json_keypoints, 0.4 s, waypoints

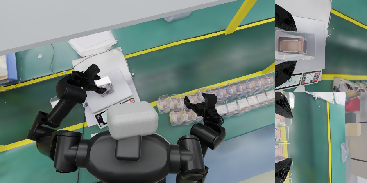R 379 -344 246, 81 20 -56, 25 -97 2, 92. L 424 197 214, 30 -49 -82, -86 -51 -1, 67. Camera -33 -26 1284, 37 1 -93, 5 -100 1
{"right": {"points": [282.0, -367.1, 313.2, 364.7, -289.2, 245.0, 392.7, -398.0, 247.4]}, "left": {"points": [388.9, 255.1, 312.3, 387.1, 174.8, 213.2, 461.7, 218.8, 214.0]}}

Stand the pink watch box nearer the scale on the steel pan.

{"left": {"points": [389.1, 253.9, 308.4, 391.7, 176.2, 209.6, 456.5, 214.2, 210.0]}}
